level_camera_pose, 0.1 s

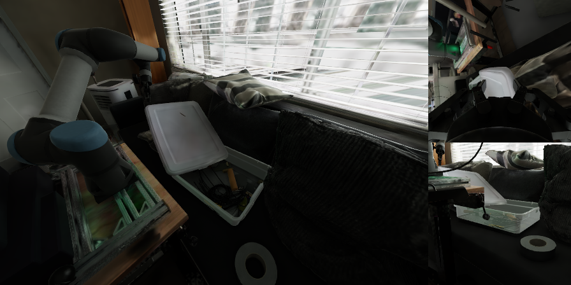R -482 364 1007, 9 73 -68, -30 67 68, 64. Camera 905, -4 61 79, 100 6 0
R379591502509573432470567568064

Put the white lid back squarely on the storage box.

R378597502511565425471574560064
